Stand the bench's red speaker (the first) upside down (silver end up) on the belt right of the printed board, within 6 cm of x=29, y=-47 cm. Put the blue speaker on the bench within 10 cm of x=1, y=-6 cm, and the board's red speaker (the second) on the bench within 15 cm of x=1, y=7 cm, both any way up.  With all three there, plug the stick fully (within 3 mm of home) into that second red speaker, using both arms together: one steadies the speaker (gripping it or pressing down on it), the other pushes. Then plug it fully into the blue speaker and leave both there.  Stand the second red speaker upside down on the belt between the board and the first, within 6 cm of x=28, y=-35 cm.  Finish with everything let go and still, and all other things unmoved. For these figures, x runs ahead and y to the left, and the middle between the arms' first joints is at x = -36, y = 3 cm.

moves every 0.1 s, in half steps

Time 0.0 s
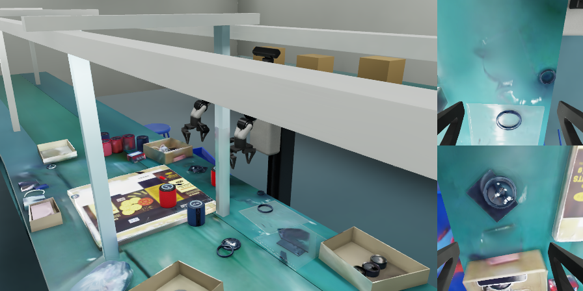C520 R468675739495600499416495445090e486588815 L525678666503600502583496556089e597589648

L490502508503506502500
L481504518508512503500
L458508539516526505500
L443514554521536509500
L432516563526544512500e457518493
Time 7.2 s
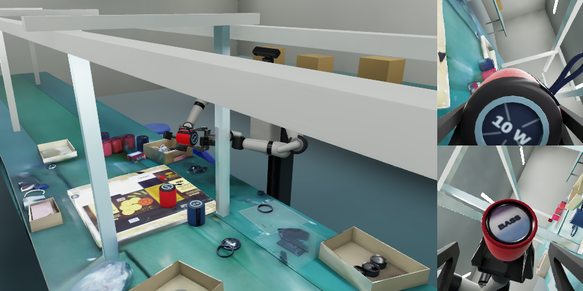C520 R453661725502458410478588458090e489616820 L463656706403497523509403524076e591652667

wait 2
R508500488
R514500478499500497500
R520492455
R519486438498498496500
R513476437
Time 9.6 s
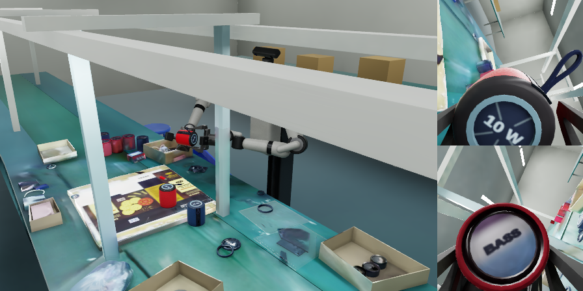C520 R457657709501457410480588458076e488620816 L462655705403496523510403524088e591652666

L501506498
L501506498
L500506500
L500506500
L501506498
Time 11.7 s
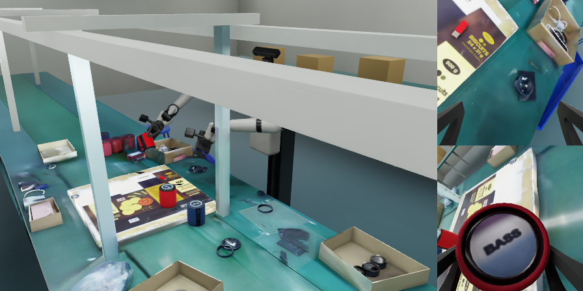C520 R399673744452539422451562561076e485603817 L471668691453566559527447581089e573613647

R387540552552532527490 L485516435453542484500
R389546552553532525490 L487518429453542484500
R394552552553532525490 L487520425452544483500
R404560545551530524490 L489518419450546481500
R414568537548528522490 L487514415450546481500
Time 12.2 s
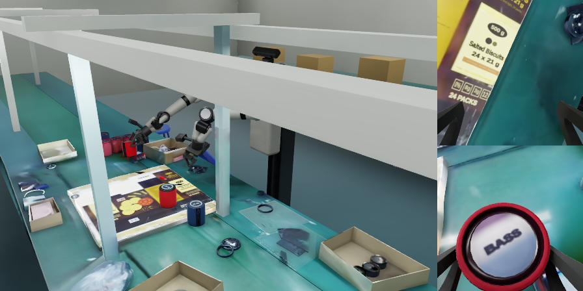C520 R373687759425554462463513592076e479615802 L471676671487592537552475582089e556600652

R443572518533520515490 L487514407451544484500
R467570502518514509490 L485514406451546484500
R492562495508506503490 L493516402452546483500
R508552491 L494518400453546481500
R506526487 L496518397453544481500
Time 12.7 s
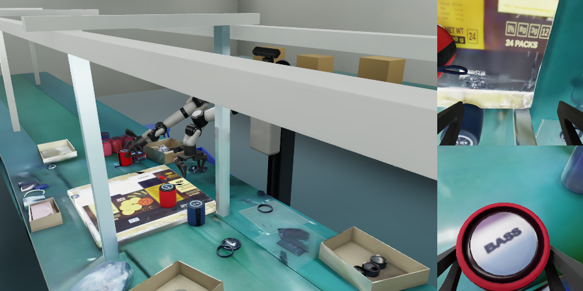C520 R366700761419554475470499595076e476625781 L470681645509599495579496562089e544592660

R500500500500500500490 L500500500500500500500
R500500500500500500490 L500500500500500500500
R499496494 L497500483492508497500
L505506470489506495500
R501504503 L503504499
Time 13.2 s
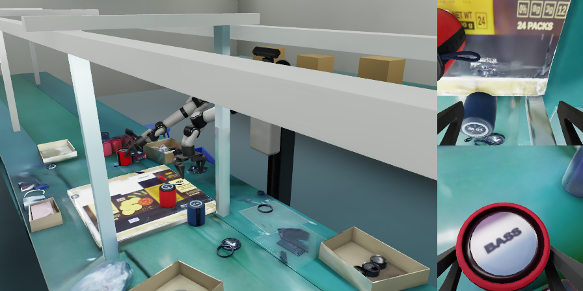C520 R366699761419553474469499595076e476624780 L469680642510599490581498559089e543591662

R501504503 L503504499
R501504503
R502504504
R502502504
hold
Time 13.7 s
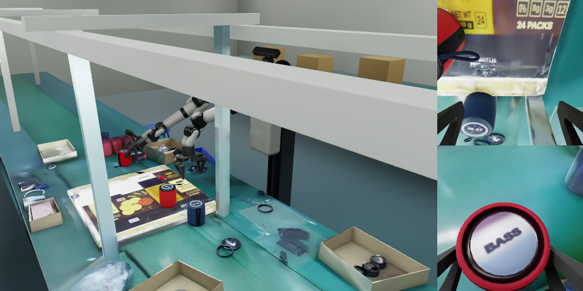C520 R367700760420554474468499595076e476625780 L470681642510599490581498559089e543591662

hold
hold
hold
hold
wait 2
R499500502 L502502482492508497500
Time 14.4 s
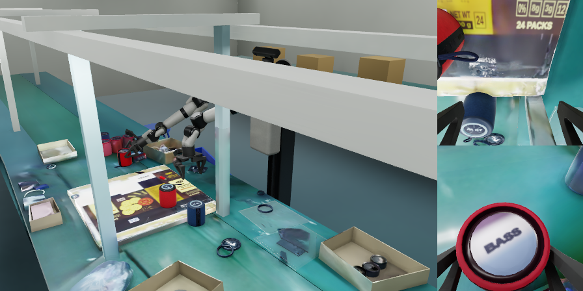C520 R367700760420554474469499595076e476625780 L470681642511599489581498558089e542592662

R497500501 L503506466483516493500
R498504499 L505508441470528487500
R502510497 L501508429464538486500
R506518494 L502512427467534485500
R508520491 L501512429471528490500
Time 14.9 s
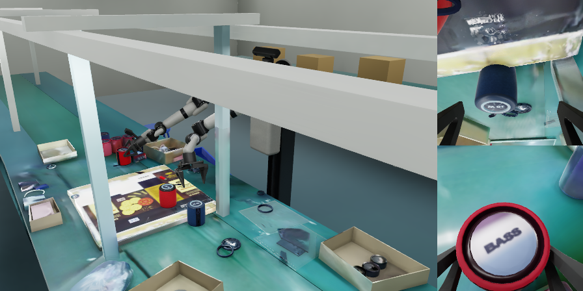C520 R365699761419553475470498595076e476625780 L472684626516591461593500537089e540594665

R509518494 L501516433477522495500
R506512494 L505524438483518493500
R503510495 L503520452489512495500
R504510493 L500514467492510497500
R507510493 L494506487496506499500
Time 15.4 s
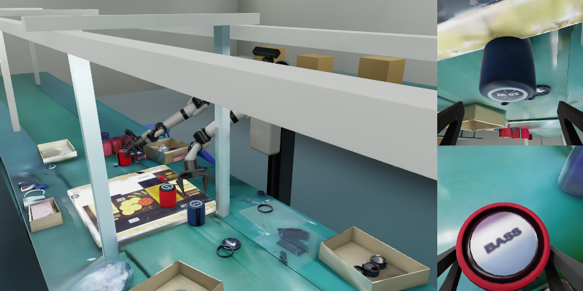C520 R365700762419553476470498595076e476626779 L474688613515584448597499526089e539598666

R505510492 L494500498
R506508494 L493498503
R502502494 L496498499
R503506499 L496498499
L494496501
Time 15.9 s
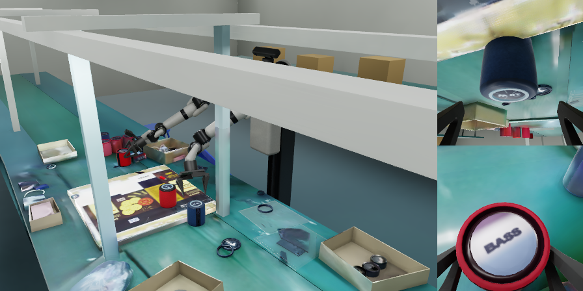C520 R365700760419553474469499595076e476626779 L474689613514584448597499526089e538598666

L496498499
hold
hold
hold
hold
R500498500500500500515 L500508493
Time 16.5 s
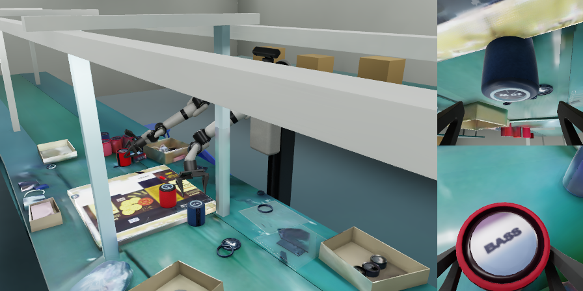C520 R365700760419553474469499595077e476626779 L473688612514584447597500525089e538599666

R500498500500500500515 L501518484
R502502501500500500513 L506542476
L509558472
R505496503 L511562476
R511492505 L509558482
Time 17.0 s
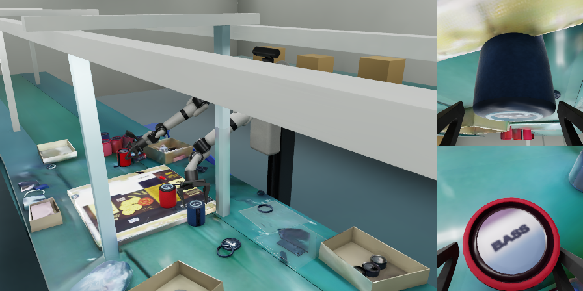C520 R368702759420554473468500595090e477625781 L475697604514583447597500525089e534607670

R519482515 L504542493
R522468521 L505530503e495518504
R524458525 L501518506502500501473
R525456528 L501508503502500501473
R531460530508498503500 L502502501502500501484
